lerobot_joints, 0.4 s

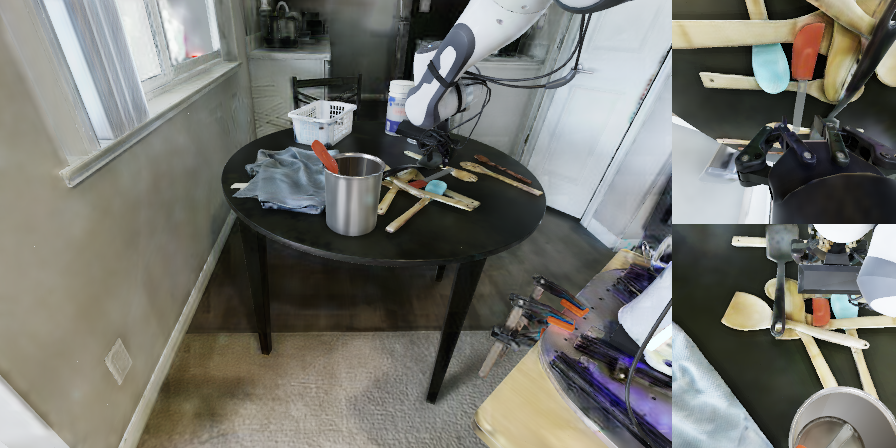R joints 32 42 -45 -111 11 147 75, 621 -175 70, 2 -38 -93, 100 7 0, 52. Camera 68 655 456, 65 -52 -55, -61 -79 2
{"j1.pos": 32.4, "j2.pos": 42.3, "j3.pos": -44.6, "j4.pos": -111.4, "j5.pos": 11.2, "j6.pos": 146.9, "j7.pos": 75.4, "grip.pos": 59}

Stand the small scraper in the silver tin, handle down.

{"j1.pos": 29.5, "j2.pos": 44.7, "j3.pos": -41.8, "j4.pos": -109.9, "j5.pos": 11.8, "j6.pos": 148.4, "j7.pos": 75.2, "grip.pos": 59}
